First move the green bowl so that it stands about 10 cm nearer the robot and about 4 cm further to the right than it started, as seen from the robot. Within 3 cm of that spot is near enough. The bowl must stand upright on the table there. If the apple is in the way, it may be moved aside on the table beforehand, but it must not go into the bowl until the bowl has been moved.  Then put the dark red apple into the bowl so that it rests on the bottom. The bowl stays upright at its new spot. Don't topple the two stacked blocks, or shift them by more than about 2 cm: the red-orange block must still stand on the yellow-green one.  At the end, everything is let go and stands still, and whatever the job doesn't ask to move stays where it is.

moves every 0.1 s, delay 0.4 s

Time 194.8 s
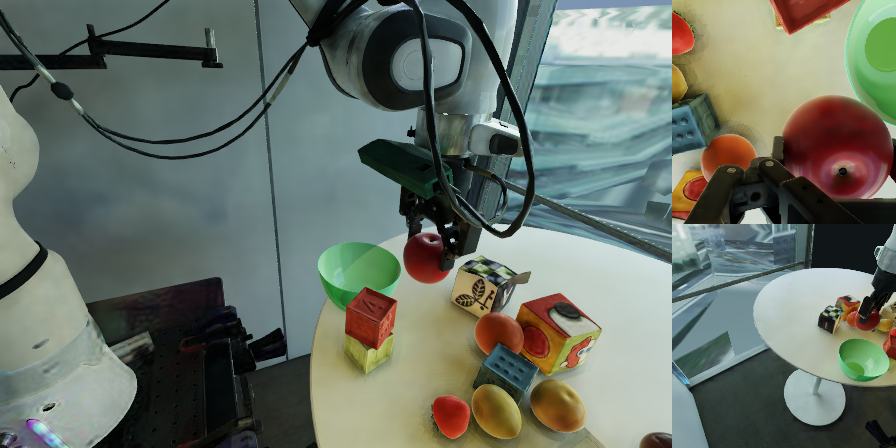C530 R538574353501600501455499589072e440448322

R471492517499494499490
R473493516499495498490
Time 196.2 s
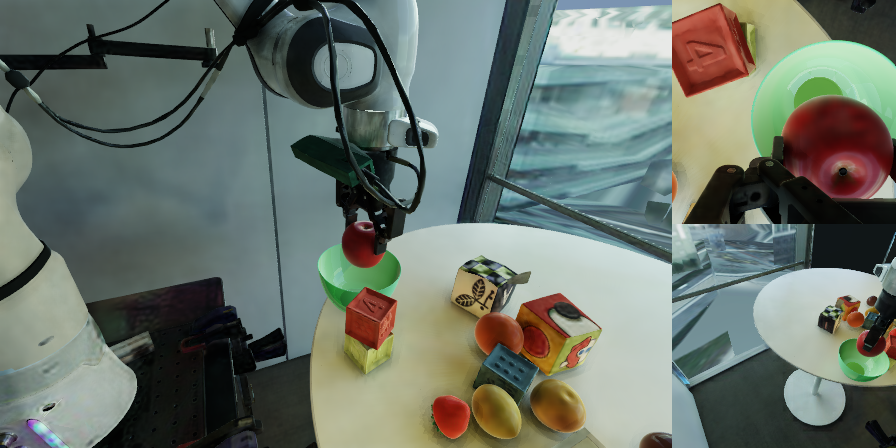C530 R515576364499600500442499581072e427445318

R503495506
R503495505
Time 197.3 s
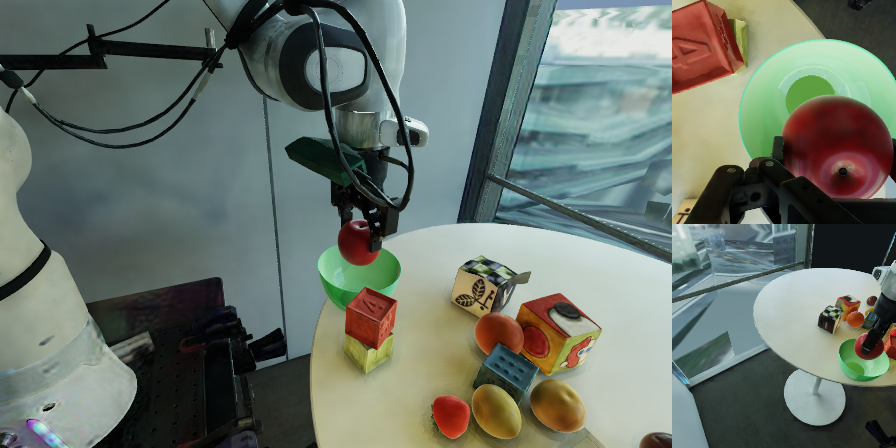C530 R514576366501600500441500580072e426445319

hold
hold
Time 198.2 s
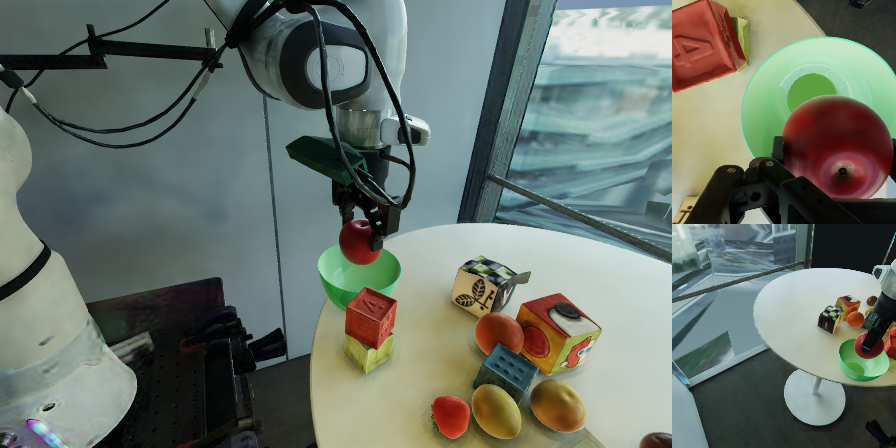C530 R514576366501600500441500581072e426445318

hold
hold
hold
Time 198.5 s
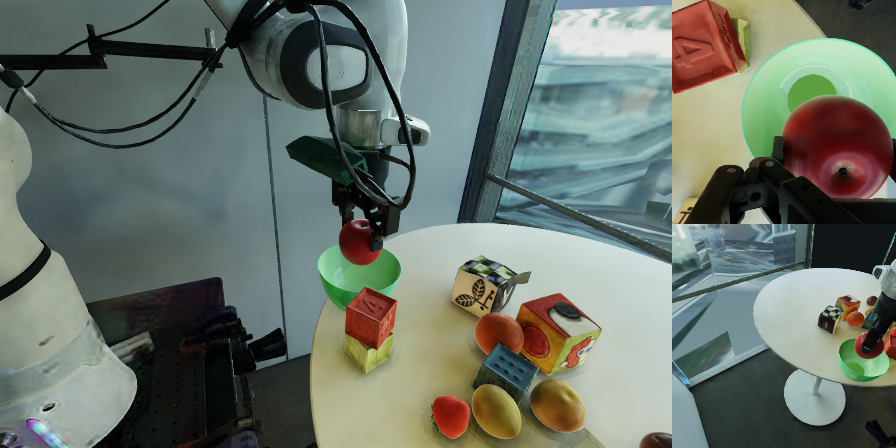C530 R514576366501600500441500581072e426445318

R500510500
R500520500
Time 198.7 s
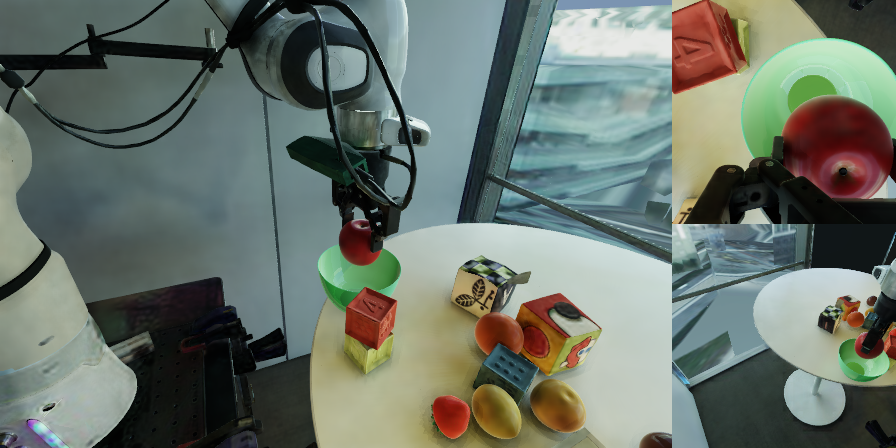C530 R514576366501600500441500581072e426445319

R500534500
R502541501
R502537501
R501533501
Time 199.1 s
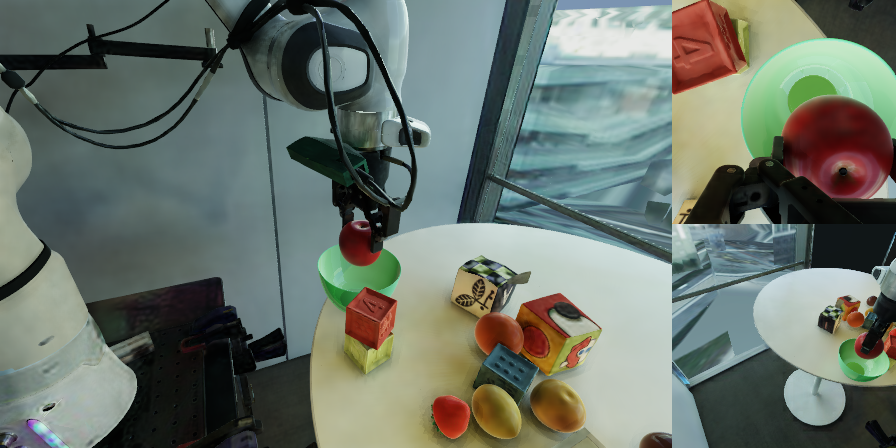C530 R514577366500600500441500581072e427445319

R501528502
R501519502
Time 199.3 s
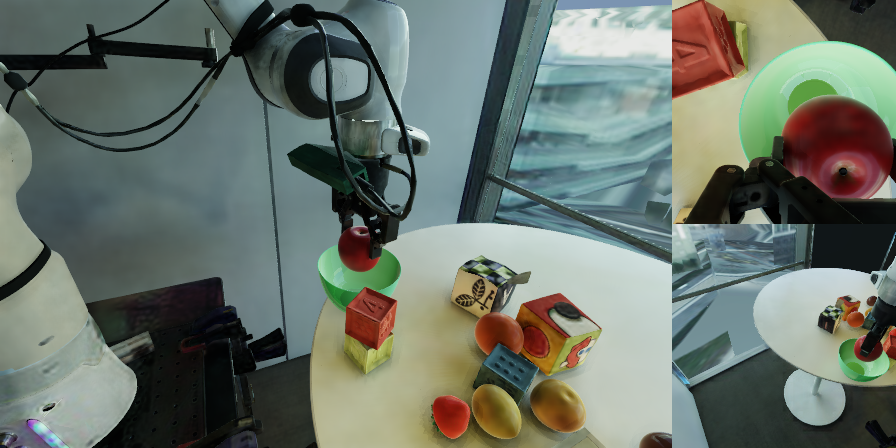C530 R514580366499600499441500581072e430446321

R500517502
R500516502
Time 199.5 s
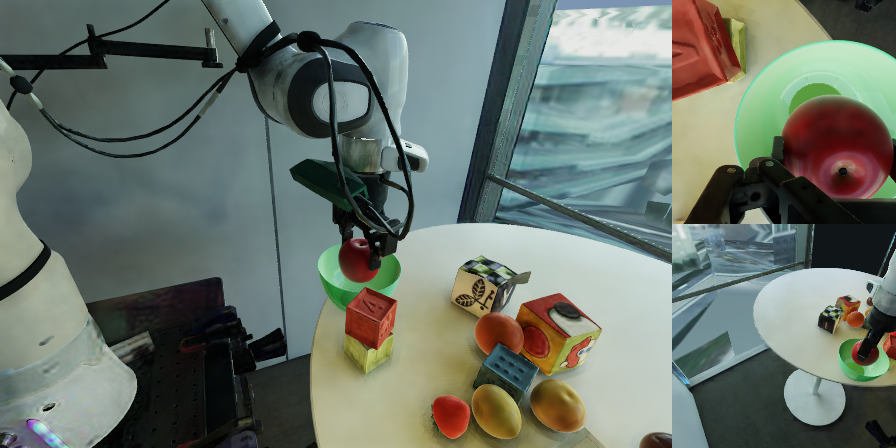C530 R514586366499600499441500581072e434447323

R500515502
R499513502
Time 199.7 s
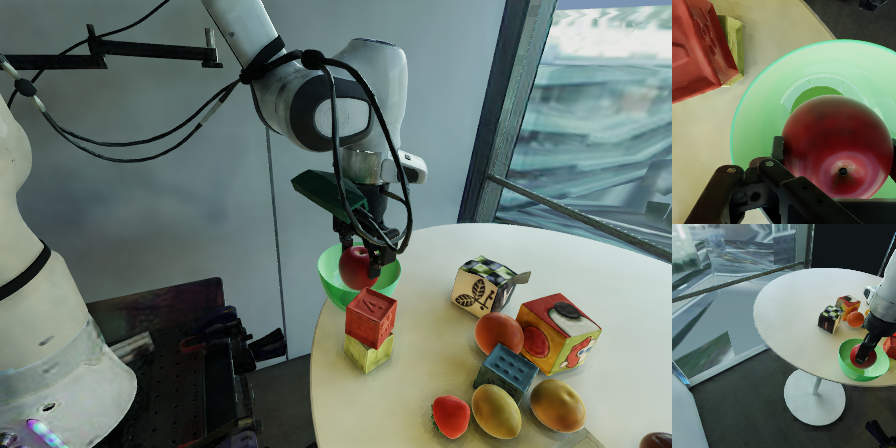C530 R514590366498600498441500581072e437448325

R499512502
R499511502
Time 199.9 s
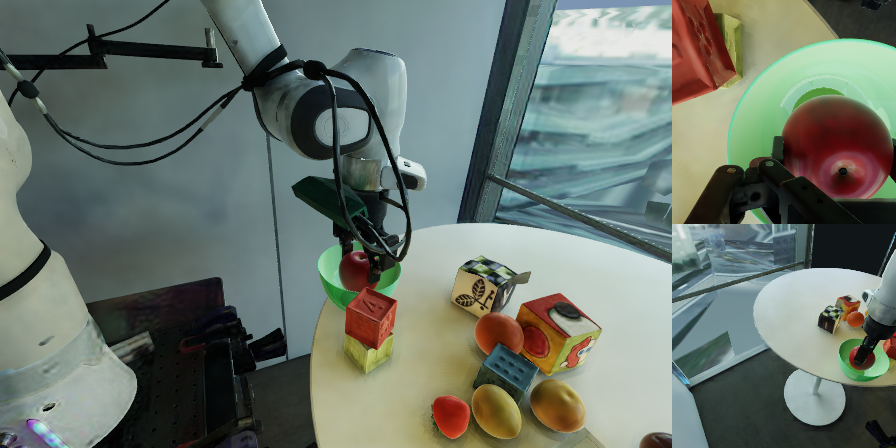C530 R515592366498600498441501581072e439448326

R499510502
R499511502
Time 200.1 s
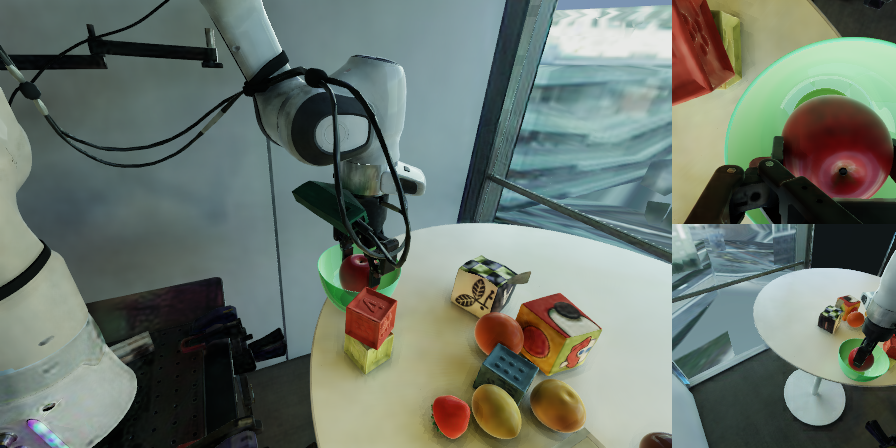C530 R515594366499600498441501581072e440449327

R499510503
R499507503
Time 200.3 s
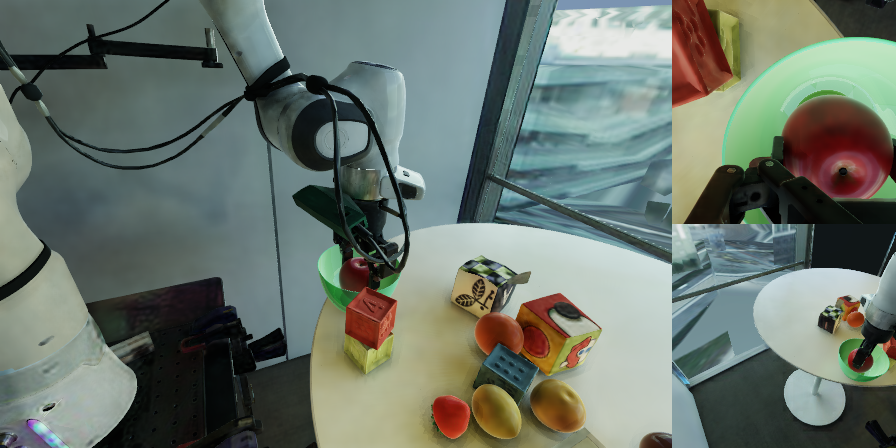C530 R515596365499600498441501581072e441449327

R499504503
R499502503
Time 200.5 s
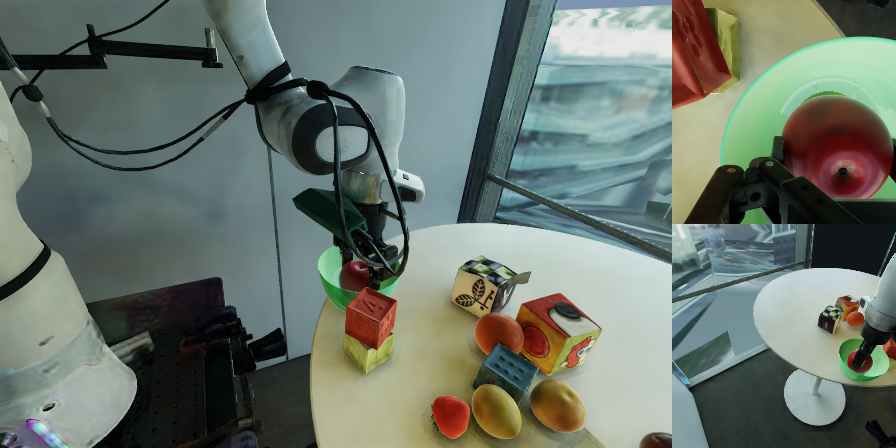C530 R515597365499600498441501581072e442450328

R499500503502499498490
R498500502
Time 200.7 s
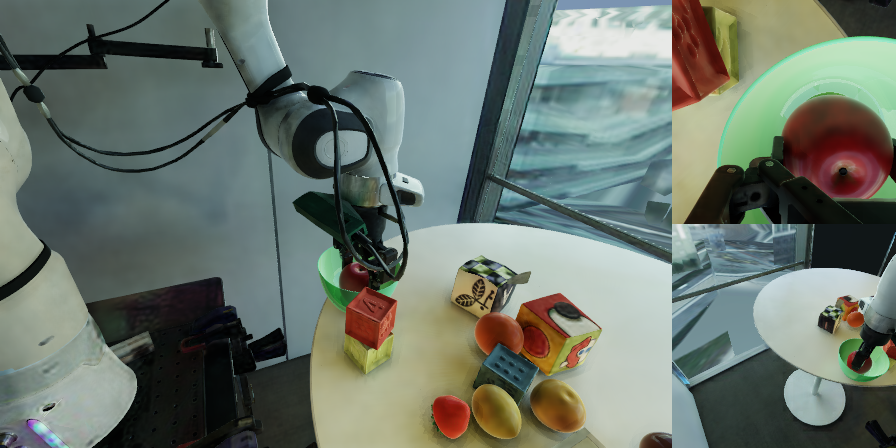C530 R515599365499600498441501581072e443450328

R497501501
R497500500
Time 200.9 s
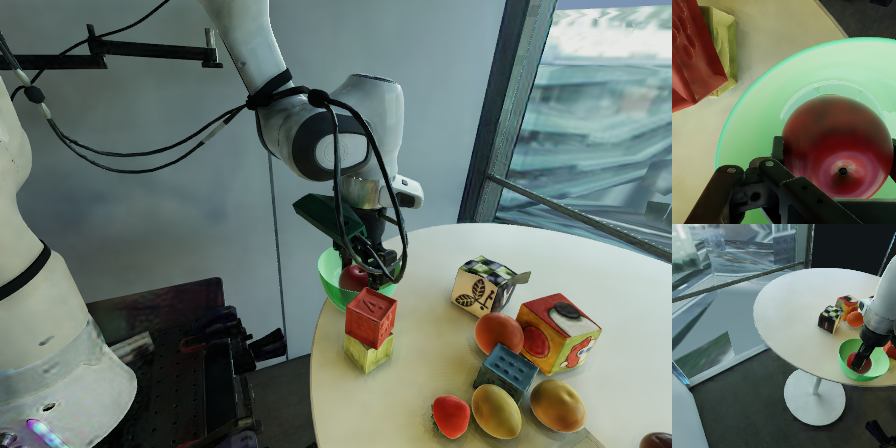C530 R515599366499600498441501580072e444450329

R498500500
R498499500
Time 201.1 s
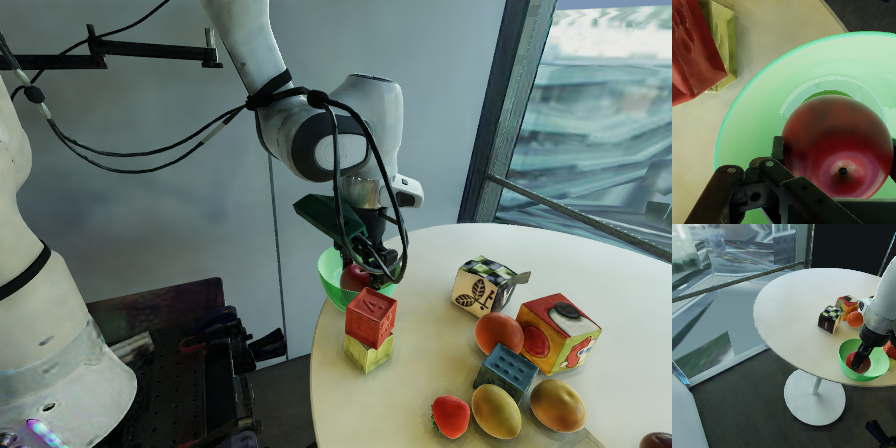C530 R515599366500600499440501580072e444450329

R498499500
R498499500
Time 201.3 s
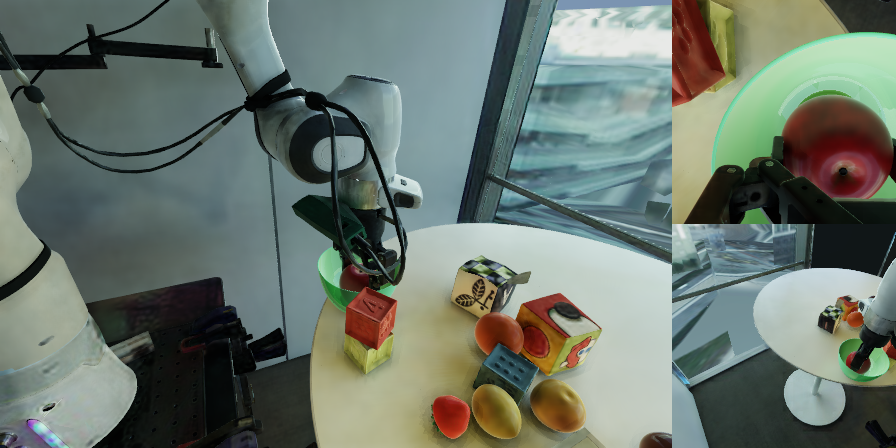C530 R515600366500600499440501580072e444450329

R498499500
R498499500
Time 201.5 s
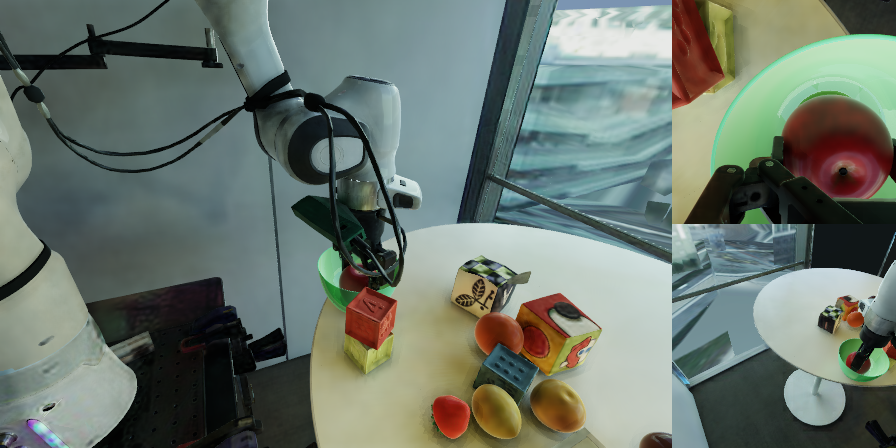C530 R515600366500600500440500580072e444450329

R498499500
hold
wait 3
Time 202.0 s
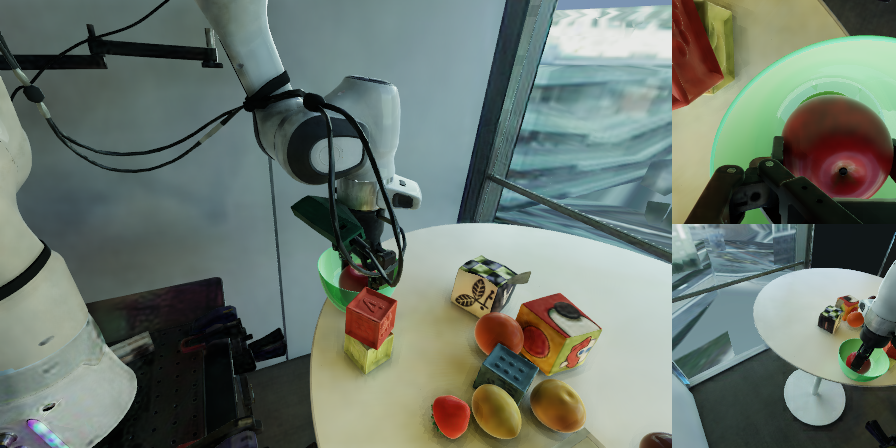C530 R515600366500600500440500580072e443450329

hold
hold
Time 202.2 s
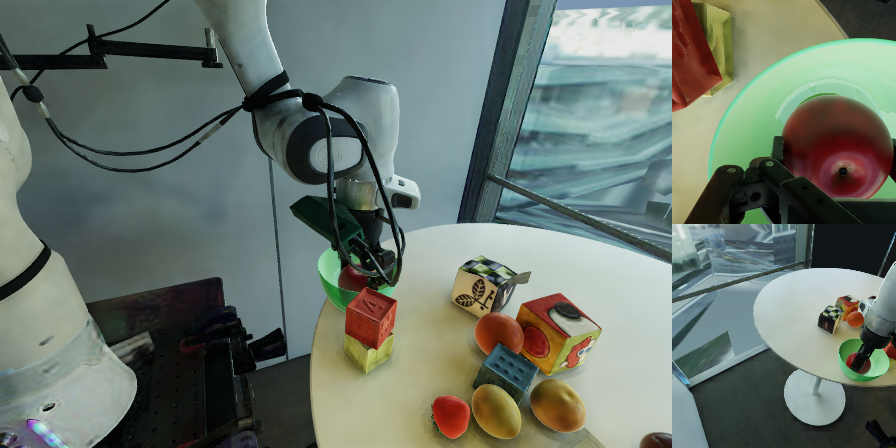C530 R514600366500600500440500580072e443450329

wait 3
R501500500500501500516
R501501499500501500516
R501500499500501500516
R501499499500500500510
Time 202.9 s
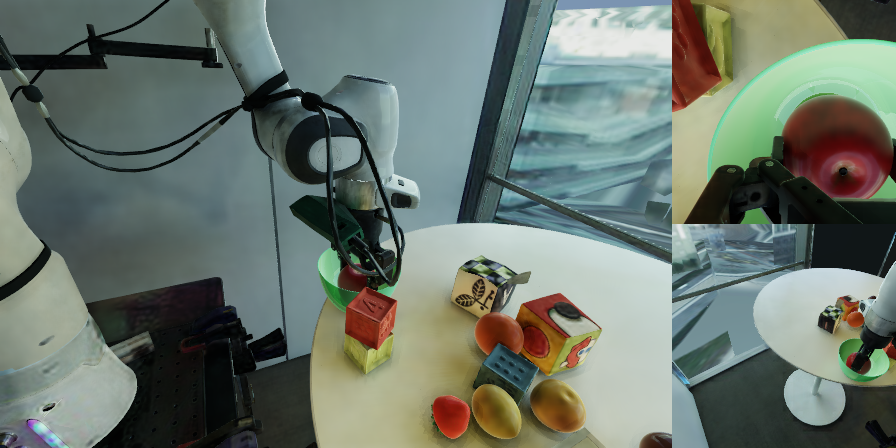C530 R514600366500600500440500580072e443450329

R501490499
R501482499
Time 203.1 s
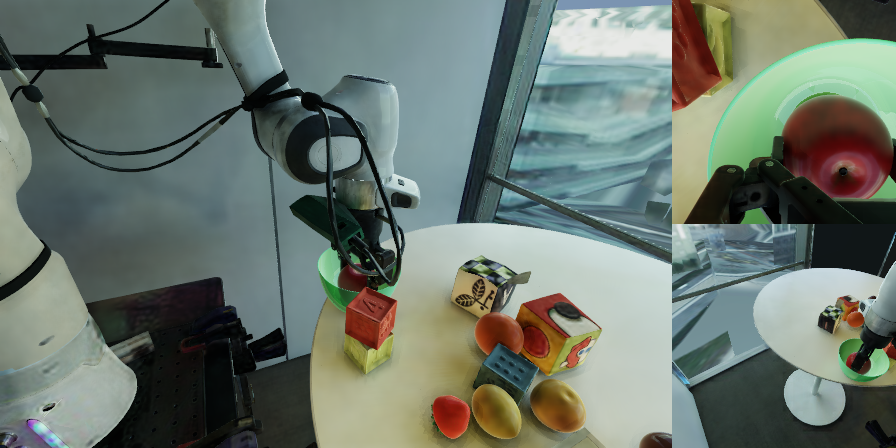C530 R514600366500600500440500580074e443450329

R500466499
R499453498
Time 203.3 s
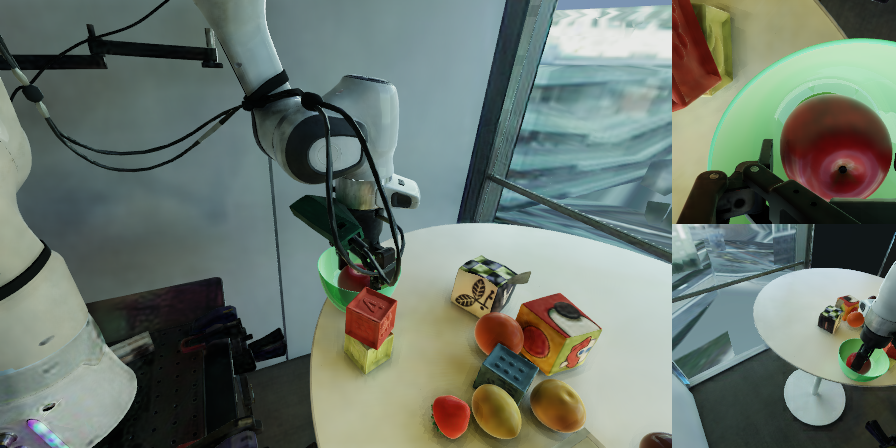C530 R514599366500600500440500580086e443450329

R498444498
R499440498
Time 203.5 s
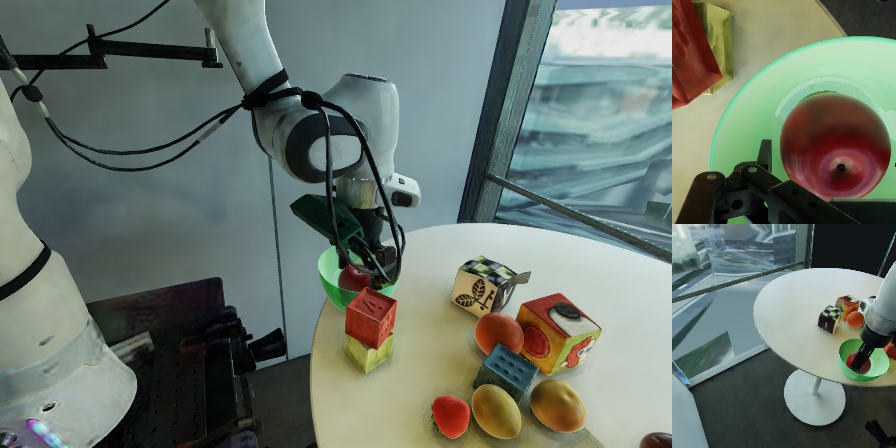C530 R515599366501600500440500580087e442450328

R499449497
R499459496
